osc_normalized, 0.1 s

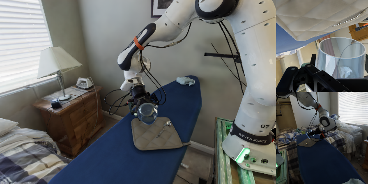R 398 119 68, -65 63 -42, -76 -59 28, 81. Camera 206 586 435, 42 -80 -43, -89 -45 -2

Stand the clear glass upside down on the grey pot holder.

[0.001, -0.001, -0.018, 0.023, -0.060, 0.021, 0.05]
